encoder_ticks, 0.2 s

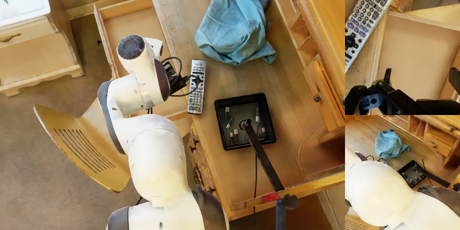R joints -8 40 0 -91 -13 134 -13, 695 -121 90, 2 -16 -99, -26 95 -16, 80. Camera 290 -54 1265, 24 -7 -97, -28 -96 0
1958,2505,2051,1008,1902,3569,1897,80

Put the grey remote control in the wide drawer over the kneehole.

1912,2505,2042,989,1965,3600,1952,80
